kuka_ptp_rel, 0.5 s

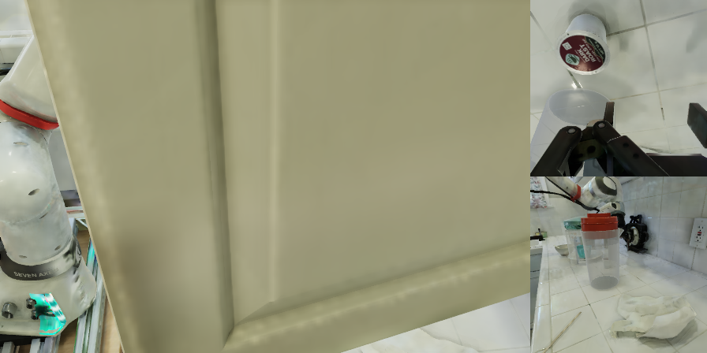R joints 15 39 -5 -77 -22 101 126, 673 30 90, -16 -44 -88, 95 -32 -1, 70. Camera 285 -753 829, 10 75 -65, 99 -14 0

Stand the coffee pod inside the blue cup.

PTP_REL {A1 -0.99, A2 -14.17, A3 4.24, A4 -24.56, A5 -4.23, A6 21.67, A7 -20.05}
GRIP(69.9)
